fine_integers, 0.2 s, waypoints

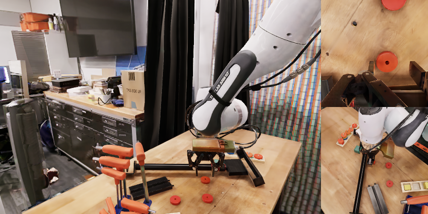R 488 -113 35, 0 1 -100, 78 63 0, 52. Camera 153 463 475, 68 -69 -25, -72 -70 -2
48824,-11285,3549,-13504,-28285,-96,5164

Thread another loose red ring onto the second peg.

48730,-11531,3625,-13518,-28309,-19,5131
